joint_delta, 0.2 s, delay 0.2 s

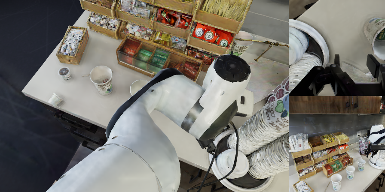R joints -24 -4 10 -128 -1 133 18, 535 -134 160, 13 -6 -99, 54 84 2, 51. Camera 196 -82 848, 41 22 -88, 46 -89 0

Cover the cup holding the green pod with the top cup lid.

R471425450384495618404536
